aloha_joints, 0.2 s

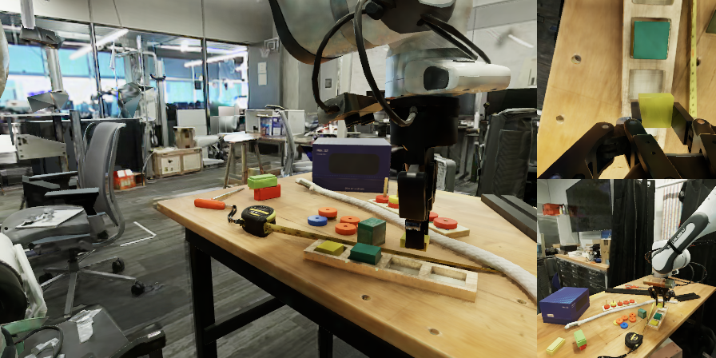R joints 18 -1 -30 -141 -5 140 65, 465 -103 57, -2 -3 -100, 96 29 -3, 29. Camera 58 -288 220, 64 74 -21, 75 -66 -1
[0.309, -0.017, -0.515, -2.452, -0.089, 2.439, 1.137, 0.36]

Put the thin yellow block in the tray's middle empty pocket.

[0.310, -0.031, -0.519, -2.493, -0.051, 2.481, 1.114, 0.00]
